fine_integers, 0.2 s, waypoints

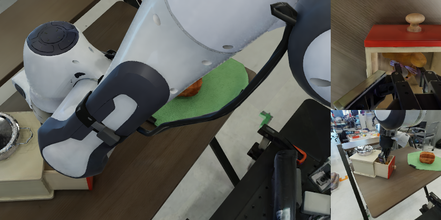R 637 193 61, 11 11 -99, -71 71 0, 24. Camera 236 332 816, 35 -39 -85, -74 -67 0
63663,19339,6122,-11487,27710,840,2440

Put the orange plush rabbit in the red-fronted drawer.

63264,19849,6516,-11425,27587,1011,3772
